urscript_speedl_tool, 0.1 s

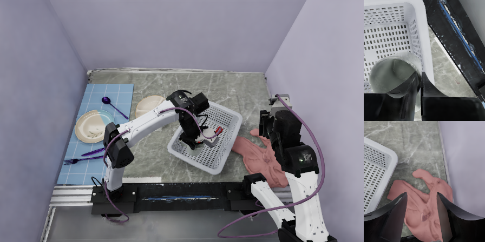R 352 652 377, 21 47 86, 96 -25 -11, 45. L 68 758 320, 42 80 -43, -58 -13 -80, 6. Camera 970, 2 86 50, 100 -2 0

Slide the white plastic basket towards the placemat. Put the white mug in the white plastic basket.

speedl(in_tool([0.000, 0.000, 0.000, 0.00, 0.00, 0.00]), a=5) # right
rq_move(119) # right
speedl(in_tool([0.015, -0.008, 0.019, -0.05, -0.01, 0.07]), a=5) # left
rq_move(255) # left
